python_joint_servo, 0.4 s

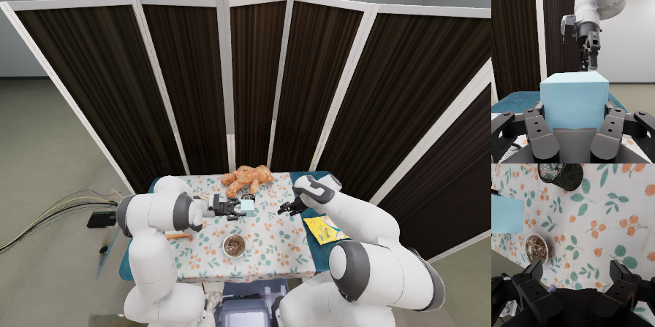R joints 25 -17 -38 -150 27 126 -85, 397 -235 217, 0 54 -84, 18 -83 -53, 85. L joints -3 19 1 -140 -93 91 113, 435 -16 214, 2 -100 1, -100 -2 1, 59. Camera -120 -7 1131, 70 -2 -71, -2 -100 1
right.servo_j([0.430, -0.300, -0.658, -2.612, 0.475, 2.197, -1.477])
right.gripper.move(0.085)
left.servo_j([-0.047, 0.324, 0.017, -2.439, -1.622, 1.582, 1.971])
left.gripper.move(0.059)

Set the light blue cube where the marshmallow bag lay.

right.servo_j([0.512, -0.024, -0.803, -2.466, 0.885, 1.896, -1.743])
left.servo_j([-0.047, 0.323, 0.017, -2.440, -1.622, 1.582, 1.971])
left.gripper.move(0.019)
